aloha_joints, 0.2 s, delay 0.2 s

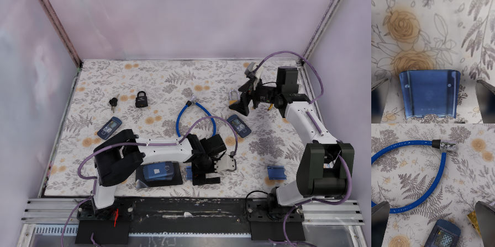R joints 0 85 61 -15 -56 -33, 371 -174 206, 43 83 -35, 89 -46 -1, 85. L joints -66 112 72 -35 10 21, 145 -46 17, -2 -30 -95, -100 -1 2, 84. Camera -176 -5 950, 50 2 -86, 1 -100 -2
[-1.153, 1.947, 1.262, -0.613, 0.167, 0.374, 0.99, -0.002, 1.483, 1.069, -0.267, -0.984, -0.580, 1.00]

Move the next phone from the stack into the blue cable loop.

[-1.125, 1.686, 1.195, -0.588, 0.171, 0.328, 1.00, -0.002, 1.483, 1.069, -0.267, -0.984, -0.580, 1.00]
